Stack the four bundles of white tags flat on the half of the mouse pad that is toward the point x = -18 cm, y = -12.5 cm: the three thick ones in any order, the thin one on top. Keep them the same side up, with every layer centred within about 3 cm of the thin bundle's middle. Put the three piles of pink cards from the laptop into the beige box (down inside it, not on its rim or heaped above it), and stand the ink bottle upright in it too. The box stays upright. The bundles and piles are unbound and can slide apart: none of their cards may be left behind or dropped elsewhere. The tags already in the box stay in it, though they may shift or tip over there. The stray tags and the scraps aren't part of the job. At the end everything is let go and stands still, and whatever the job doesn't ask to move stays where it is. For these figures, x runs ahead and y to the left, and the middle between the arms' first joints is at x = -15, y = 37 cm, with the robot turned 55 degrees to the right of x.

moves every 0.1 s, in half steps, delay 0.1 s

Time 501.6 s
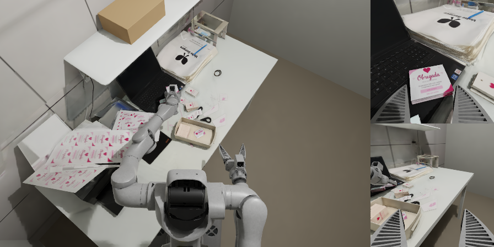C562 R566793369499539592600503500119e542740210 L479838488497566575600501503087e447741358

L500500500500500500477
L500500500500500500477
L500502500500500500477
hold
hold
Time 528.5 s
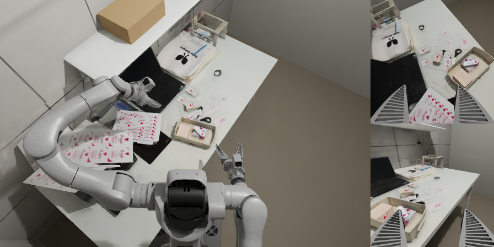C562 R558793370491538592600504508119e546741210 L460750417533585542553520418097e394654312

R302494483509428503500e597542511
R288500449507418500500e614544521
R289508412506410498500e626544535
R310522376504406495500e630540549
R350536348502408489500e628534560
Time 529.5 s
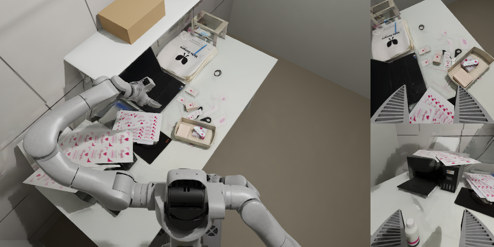C562 R490807317411544508510501600119e596755230 L460750417533585542553520418097e394654312

R519526446499474491500e535498534
R508510480499490496500e516498516
R501502494
hold
hold
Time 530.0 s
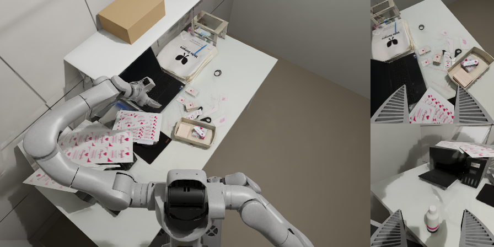C562 R493811307413549494494502600119e603755237 L460750417533585542553520418097e394654312

hold
R474504498500498500460
R450508498500498500460
R447520507502500499460
R451530510503502501470
R469534512503502501477
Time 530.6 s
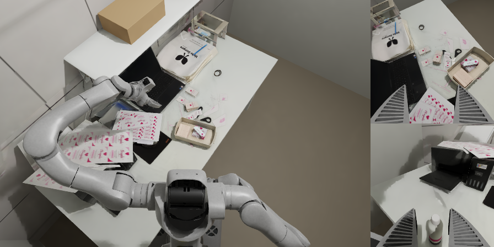C562 R483814305413548492492503600058e602759239 L460750417533585542553520418097e394654312

R486530512
R495522511
R497516507
R499510506
R501506504
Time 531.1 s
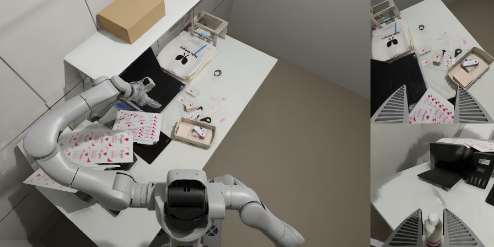C562 R480820306413549493493502600042e600762241 L460750417533585542553520418097e394654312

R501504504
R499504503
R498502504502500499460
R498502504502500499460
R501500504500500500476
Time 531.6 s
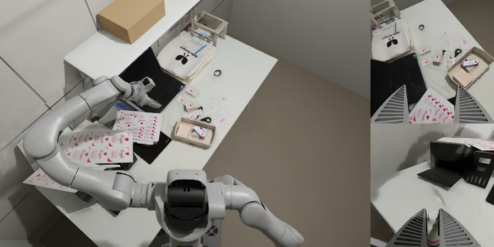C562 R480821306413549493493502600022e600762241 L460750417533585542553520418097e394654312

R501500504500500500480
R499500503500500500480
R501500502500500500480
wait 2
R500490500
R500482500
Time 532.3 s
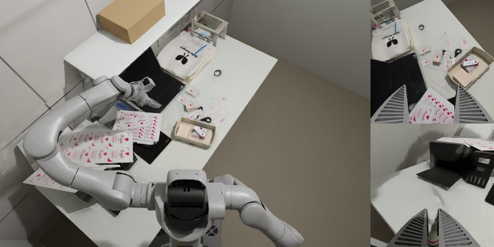C562 R480821307413549493493502600020e600763241 L460750417533585542553520418097e394654312

R498460497
R498442494
R499434491
R499434491
R499436491
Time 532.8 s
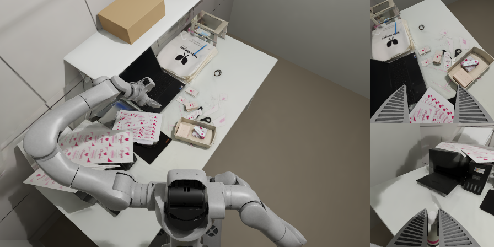C562 R480809307413549493493501600020e601761241 L460750417533585542553520418097e394654312

R498434494
R498434494
R497434495
R498460497e510498510
R498484501e510496508
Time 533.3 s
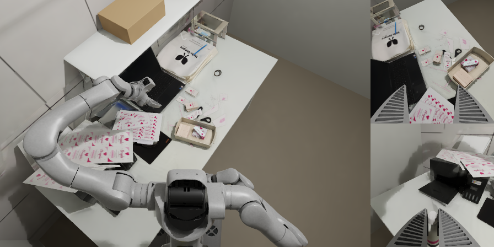C562 R480794306413549493493502600020e602762242 L460750417533585542553520418097e394654312

hold
hold
hold
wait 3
R507506534502510499490e493504497
R527518624505534497490e475524503
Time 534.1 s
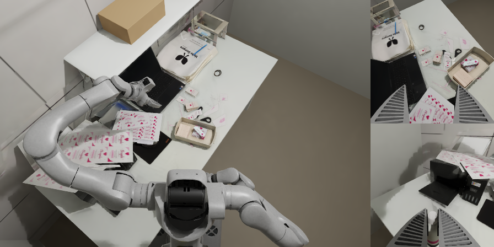C562 R480793307413549494494502600020e602762244 L460750417533585542553520418097e394654312

R567526735508564494490e447550512
R620522813509590496490e424570528
R589508703507560500490e448548519
R620504696502562503490e440548529
R682506737499584506490e419560548
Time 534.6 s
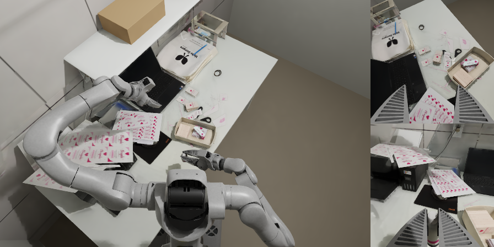C562 R503798364426551544549496587020e589773248 L460750417533585542553520418097e394654312

R636504666501560504490e440544536
R621502620498550508490e444534536
R640510615496556508490e441534541
R617512589496546508490e450526537
R545504534497518507490e475512517
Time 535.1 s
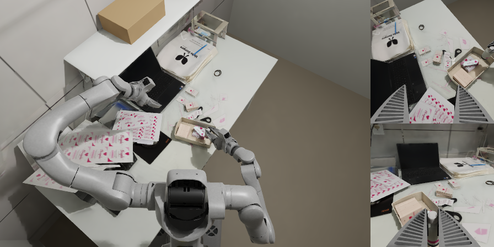C562 R539800399455549574586500552020e577782257 L460750417533585542553520418097e394654312

R510500508
hold
hold
hold
R493522490
R489546481
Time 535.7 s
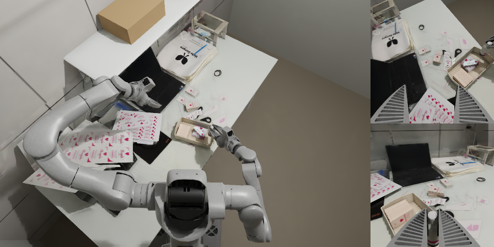C562 R540800400456549575587502550020e574783258 L460750417533585542553520418097e394654312

R494568480
R498574487
R500548493
R501532494
R502528499
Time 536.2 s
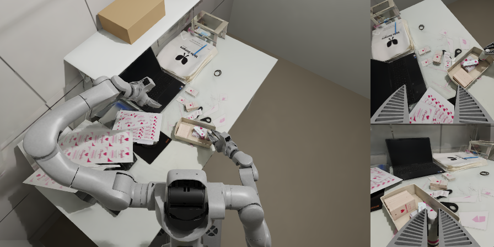C562 R539812398455549575586502550020e572781251 L460750417533585542553520418097e394654312

R501528497
R501520497
R501514497
R501512497
R501510497
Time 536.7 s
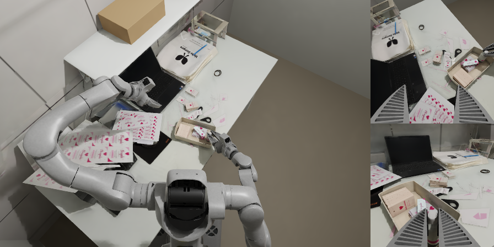C562 R539816398455549575587502550020e571781250 L460750417533585542553520418097e394654312

R501508497
R501506497502500499519
R499506498502500499519
R498506497499500498518
R501504497
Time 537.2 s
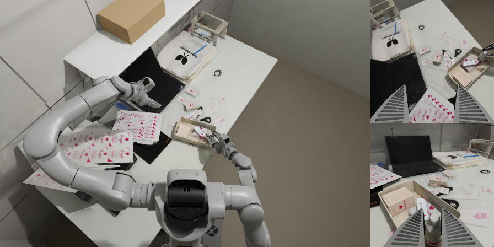C562 R539817398455549575587502550035e571781249 L460750417533585542553520418097e394654312

hold
hold
hold
R500492500
R500482500
R500460500500500500540
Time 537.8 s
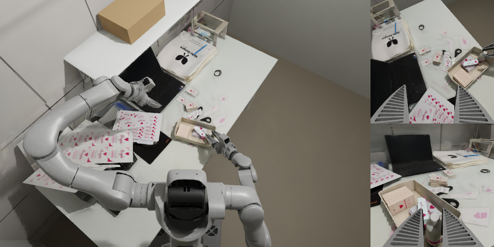C562 R539817398456549575587501550037e571781250 L460750417533585542553520418097e394654312

R501442502500500500540
R497458502501500502540
R497482502501500502533
R497496499498500501523
R497496499500500500509
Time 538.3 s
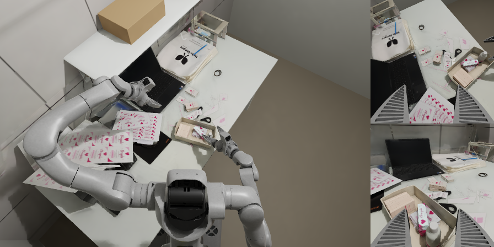C562 R539810398456549575587501550105e572781251 L460750417533585542553520418097e394654312

R498496501
hold
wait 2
R498500504e501502504
R495500518501502504500e499506513
R492500537501508509500e495512525
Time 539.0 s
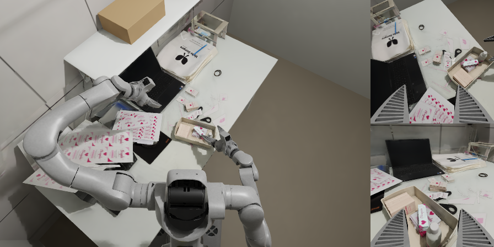C562 R539809398456549575587502550106e572782252 L460750417533585542553520418097e394654312

R487498555504512509500e492516537
R480496570502514511500e488520550
R476496582502514511500e485522563
R473500589501516512500e485522573
R467504590498518511500e484520576
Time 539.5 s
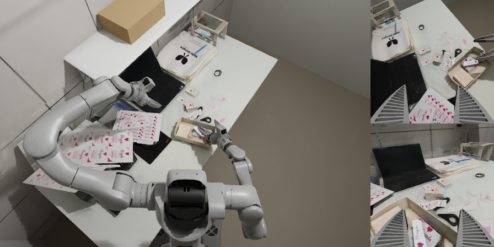C562 R534811413460545580591509540106e569785262 L460750417533585542553520418097e394654312

R463506591496518508500e483516585
R461506588496516505500e482512587
R459508582494516502500e483508589
R459512574493516500500e485502591
R462512568492514496500e485498591
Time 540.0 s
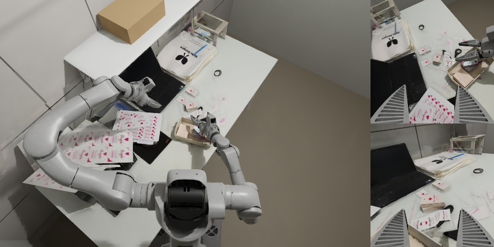C562 R523816432470548582595516525106e565788282 L460750417533585542553520418097e394654312

R469510560492512491500e485494588
R473506553492510488500e486490585
R480504545493510486500e487488577
R487502538494508485500e490486567
R494498531495506486500e491486557
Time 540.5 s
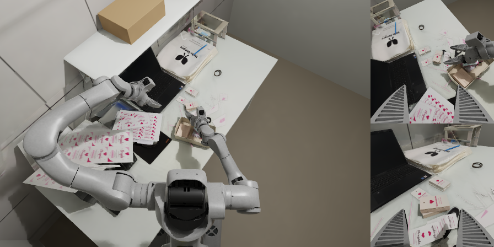C562 R516821443483557580599509514106e562787300 L460750417533585542553520418097e394654312

R500498524497506488500e493488546
R501496519498504489500e495490535
R500494514498502494500e499492523
R500494507e500496510
R499496503
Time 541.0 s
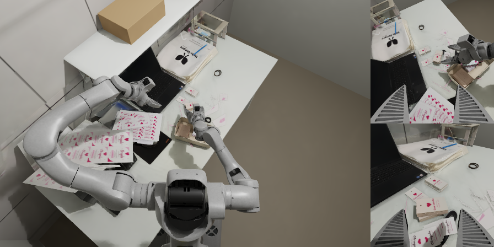C562 R515822447491561579599501510106e561784309 L460750417533585542553520418097e394654312

hold
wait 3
R496504527
R495510552
R495530557
R497550546
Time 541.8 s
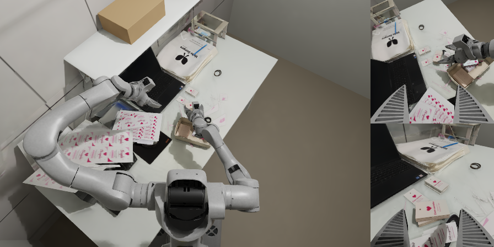C562 R514825454491561578599501511106e560783313 L460750417533585542553520418097e394654312

R500540524
R502526513
R498524508
R499524503
R499514503
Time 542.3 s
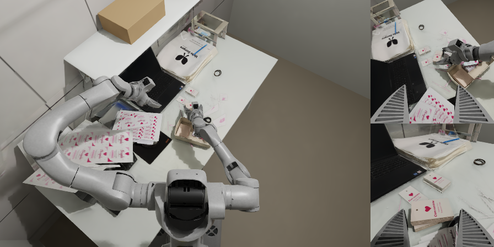C562 R514834457491561579599501510106e559782316 L460750417533585542553520418097e394654312

R499508503
R500506500
R498504501
hold
R500502500501500502460
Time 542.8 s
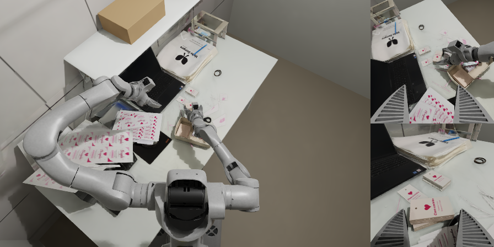C562 R514835457491561579599501510106e559782315 L460750417533585542553520418097e394654312

R500500500501500502460
R500502500500500500476
R502502499500500500480
R502502499500500500480
R502502499500500500480
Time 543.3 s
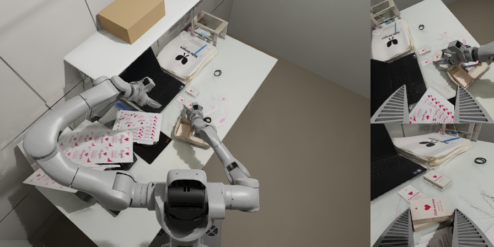C562 R514835457491561579599502510084e559782315 L460750417533585542553520418097e394654312

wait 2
R500492500
R500484500
R500468500
R498456501
R499450503
R498446504
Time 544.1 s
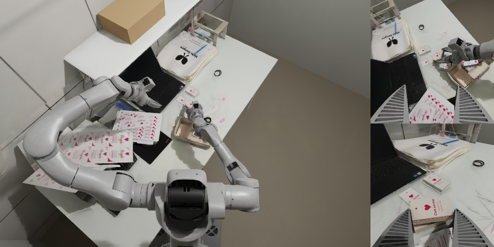C562 R515828457491561579599501510084e559782316 L460750417533585542553520418097e394654312

R496464505
R493482505
R497492502
R497494502
R497494502
R498494504
R499494503
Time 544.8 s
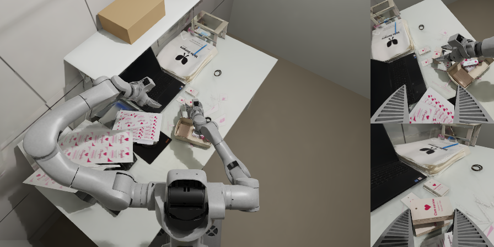C562 R514824457491561579599501511084e559781317 L460750417533585542553520418097e394654312

R498498501
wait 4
R488480482500488500490
R472460463500478500490
R468462449502476499490
R465474442499478498490
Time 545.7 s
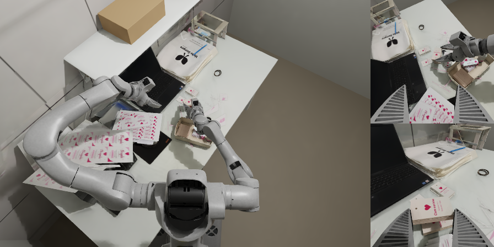C562 R509817452482560578598502522084e563781316 L460750417533585542553520418097e394654312

R463482438499480498490
R460484438500480500490
R457490435500480500490
R456494433497480499490
R455494434497480499490
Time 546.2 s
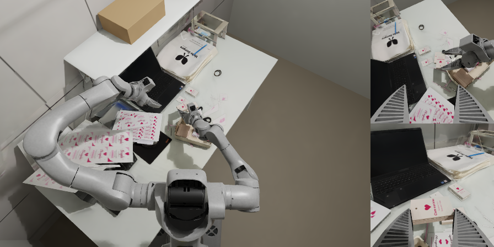C562 R499812437469560574593502538084e569782312 L460750417533585542553520418097e394654312

R455496434499480498490e535498491
R456498433499480498490e538496491
R466492443502482499490
R460492442500480500490
R455500434497480499490
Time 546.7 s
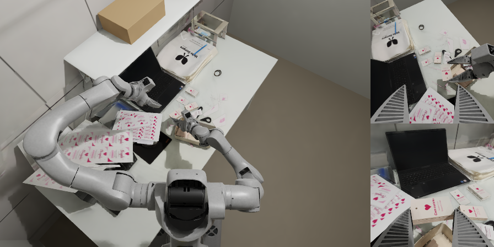C562 R489810424458560568586501551084e575782310 L460750417533585542553520418097e394654312

R456502433499480498490
R455504431500480500490e535492498
R459504433500480500490e537488501
R464498444502482499490
R459498443500480500490
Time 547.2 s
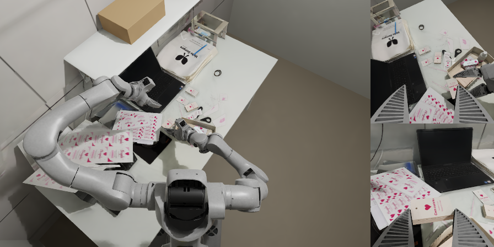C562 R478810408447561560576502565084e581781309 L460750417533585542553520418097e394654312

R456500440500480500490
R459504441502480499490
R458506439500480500490e519490506
R458504442500482500490e517490510
R460504445502482499490
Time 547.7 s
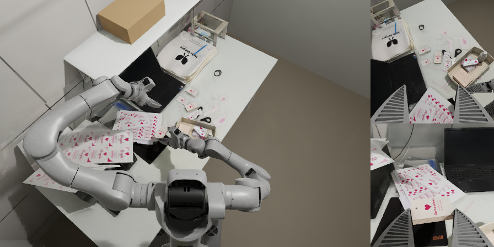C562 R466811392438561549563502577084e584780309 L460750417533585542553520418097e394654312

R458508442500480500490
R459510443501480502490
R461516447501482502490
R461524447500482500490
R462528448500482500490
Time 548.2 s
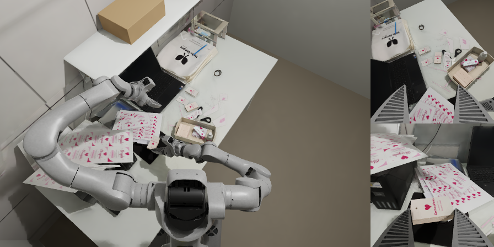C562 R456815377430561538549502587084e586778310 L460750417533585542553520418097e394654312

R468542461500480500490
R475556471501480502490
R485562481502482499490
R492556488502490499490
R497550499
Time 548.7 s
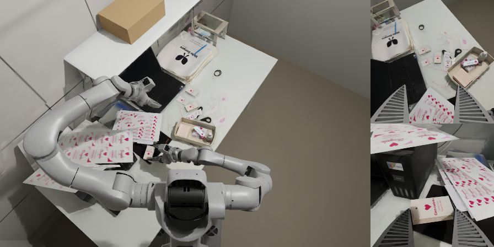C562 R449828368425561526534501594084e588777311 L460750417533585542553520418097e394654312

R499542498
R501540494
R500530493
R499522491
R497516492
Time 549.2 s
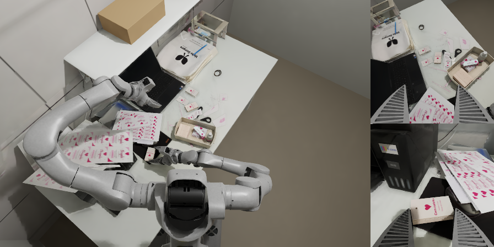C562 R449836368425561527534501594084e588778309 L460750417533585542553520418097e394654312

R497514492
R498510494
R497508492
R497504492498500501514
R499502491498500501513
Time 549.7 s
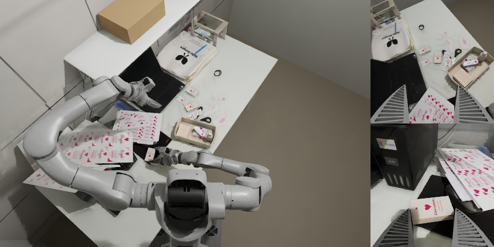C562 R449838368425561527534501594084e588778309 L460750417533585542553520418097e394654312

R498502494498500501512
R499502496
R501502497
hold
hold
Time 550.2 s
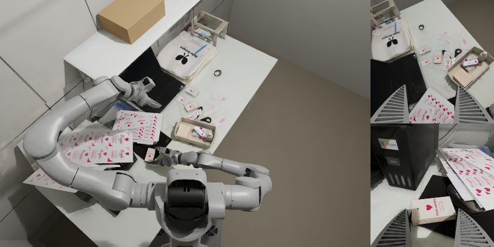C562 R448838367425560526534502594096e588778309 L460750417533585542553520418097e394654312

R502492499
R500482500
R502462499
R501446502
R501438504
R502438503
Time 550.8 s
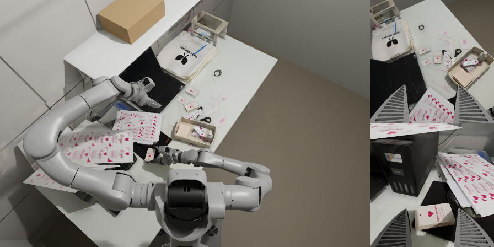C562 R448829367425560526534502594096e588778310 L460750417533585542553520418097e394654312

R501436502502500499513
R499438503502500499513
R498460501502498499507
R498484501
hold
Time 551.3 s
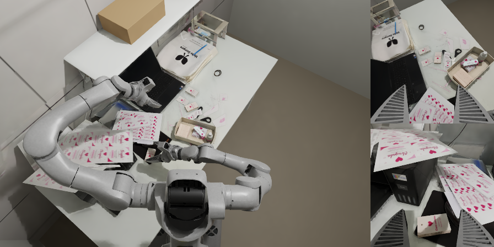C562 R449818367425561526534502594107e587777314 L460750417533585542553520418097e394654312

hold
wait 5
R510502525502504499500e498500501
R539504592504512495500e494498509
R584508675508524490500e491496518
R637508731507534485500e489492527
